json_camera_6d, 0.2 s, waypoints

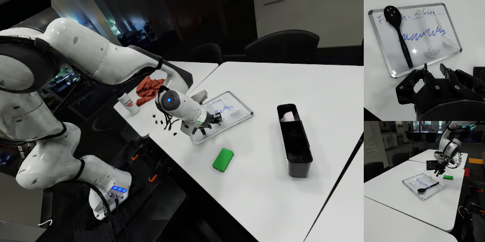R 162 19 728, 58 24 78, 80 -35 -49, 46. Camera 620, -42 -66 -63
{"arm": {"position": [0.162, 0.019, 0.728], "rotation": [-0.155, -0.905, 0.395, 0.798, -0.351, -0.491], "gripper": 0.046}}

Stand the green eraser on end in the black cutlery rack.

{"arm": {"position": [0.139, 0.045, 0.691], "rotation": [-0.111, -0.956, 0.272, 0.789, -0.251, -0.560], "gripper": 0.046}}
